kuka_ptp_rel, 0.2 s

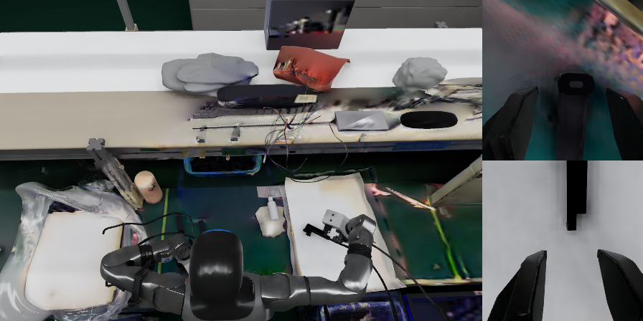R joints 1 -90 -1 22 24 4 76, 191 -380 99, 12 19 -97, 85 -52 0, 33. L joints -54 78 -74 -43 11 12 -65, 120 116 17, -22 -14 -97, -56 83 1, 46. Camera -96 -29 1101, 51 -3 -86, -4 -100 1

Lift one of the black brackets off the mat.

R: GRIP(32.8)
L: PTP_REL {A1 -0.09, A2 -0.09, A3 -0.04, A4 0.02, A5 -0.01, A6 0.11, A7 -0.03}
L: GRIP(46.0)
